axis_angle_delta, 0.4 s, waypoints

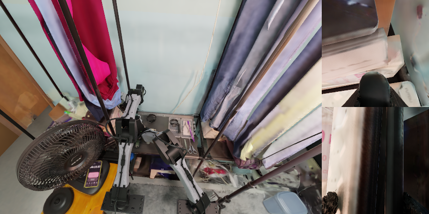R 449 290 31, 49 71 -50, -1 -56 -83, 62. L 536 321 145, 18 74 -64, 97 -23 1, 23. Camera -108 18 843, 70 3 -72, 8 -100 4

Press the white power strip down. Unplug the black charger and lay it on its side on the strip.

right position: 0.0 0.1 0.2; rotation: -0.24 -0.97 0.03 0.7; gripper: 2.1
left position: 0.2 -0.3 -1.2; rotation: -0.77 0.56 -0.31 1.4; gripper: 0.0
